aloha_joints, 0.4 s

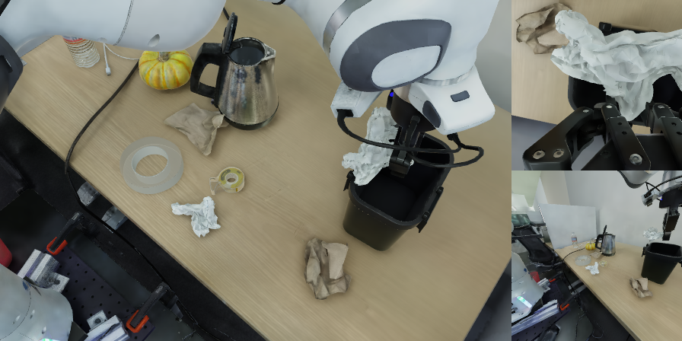R joints -17 19 -18 -99 1 122 43, 547 -374 219, 0 -11 -99, 98 21 -3, 29. Camera 122 -419 805, 40 32 -86, 62 -78 0
[-0.288, 0.327, -0.318, -1.724, 0.017, 2.124, 0.742, 0.34]

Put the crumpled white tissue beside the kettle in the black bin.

[-0.338, 0.509, -0.309, -1.508, 0.078, 2.082, 0.695, 0.00]
